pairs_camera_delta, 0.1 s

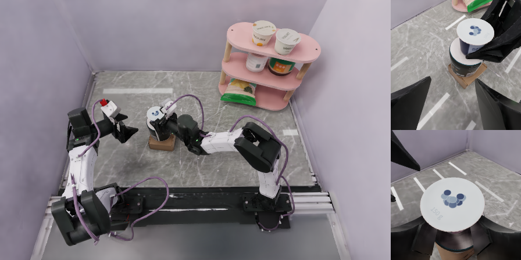R -167 -50 910, -79 -51 33, 61 -67 42, 52. L -263 -30 863, 71 -42 57, 67 63 -38, 79. Camera 949, 3 -51 -86

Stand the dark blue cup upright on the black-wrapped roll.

R: position x=+2 y=-4 z=+1 rotation rx=+0.3 ry=+0.2 rz=+0.9 grip=-3 | L: position x=+0 y=+0 z=+0 rotation rx=+0.0 ry=-0.1 rz=+0.0 grip=+1
